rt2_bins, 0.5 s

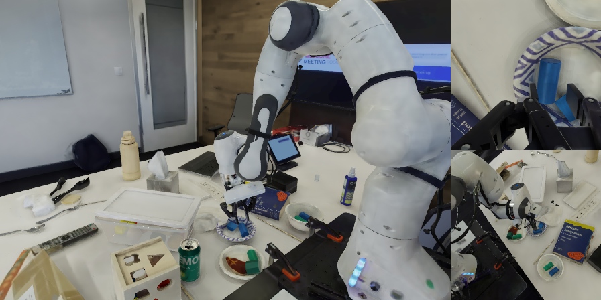R 457 -62 72, -13 -19 -97, 43 87 -23, 37. Camera -111 556 653, 69 -63 -34, -67 -75 3

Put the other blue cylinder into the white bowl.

0 125 124 103 128 129 128 147
